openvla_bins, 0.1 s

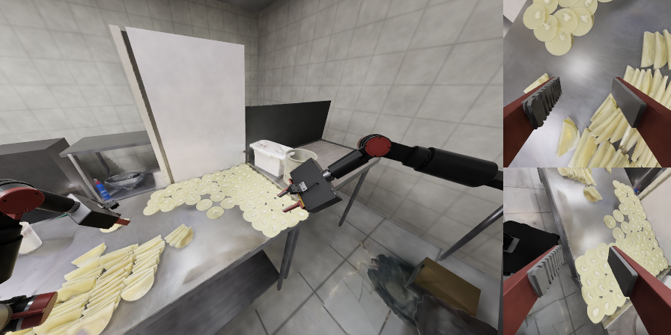R 111 119 482, -65 58 49, -20 -75 63, 49. L -521 205 562, 12 53 84, 89 32 -33, 54. Base. Camera 583, 0 -87 -50

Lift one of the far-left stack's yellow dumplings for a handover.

127 111 134 115 118 151 179 106 131 137 138 146 142 192 128 128 128
